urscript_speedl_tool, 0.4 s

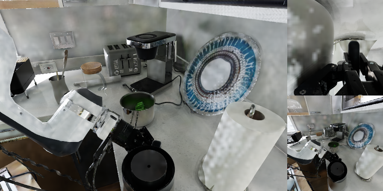R 33 450 359, 83 51 -24, 32 -6 95, 20. Camera 536, -1 52 85, 100 2 0

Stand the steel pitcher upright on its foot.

speedl(in_tool([0.001, 0.001, -0.001, 0.00, 0.00, 0.00]), a=5)
rq_move(254)
